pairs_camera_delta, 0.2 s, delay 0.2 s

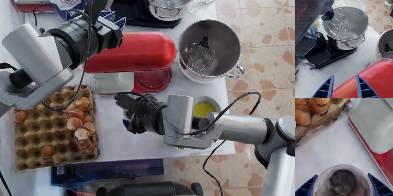R -55 46 856, -48 -5 88, 47 -86 20, 68. L -80 -209 662, 41 -52 75, 86 50 -12, 29. Camera 1005, 0 -22 -98

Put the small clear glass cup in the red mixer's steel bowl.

R: position x=+48 y=-25 z=-17 rotation rx=+0.2 ry=+0.2 rz=+2.4 grip=-13 | L: position x=+0 y=+0 z=+0 grip=+1
